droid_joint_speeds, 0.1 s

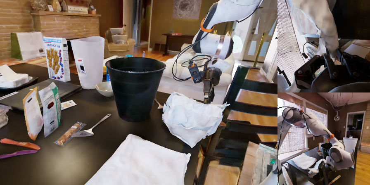R joints -23 30 -31 -113 29 87 113, 308 -247 128, -20 76 -62, -13 -65 -75, 29. Camera 156 492 471, 53 -74 -41, -80 -60 4

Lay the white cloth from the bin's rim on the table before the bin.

[-0.12, 0.34, 0.08, 0.23, 0.07, 0.00, -0.08, 1.00]
